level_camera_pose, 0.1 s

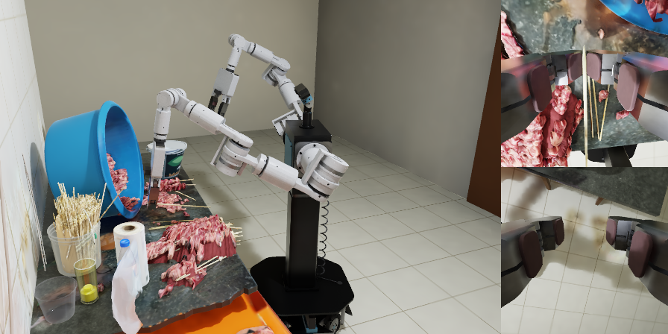R -210 602 2443, -34 94 -7, -54 -13 83, 72. L -401 765 1618, -18 98 -4, -19 0 98, 16. Base. Head 0 30. Camera 1640, 0 34 94, 100 0 0
R447651861466594493446487583072 L400691655482598496481500598016 B500500500 E500500

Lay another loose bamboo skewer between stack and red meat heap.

R447651861466594493446487583069 L399693655482598496480500598016 E499500
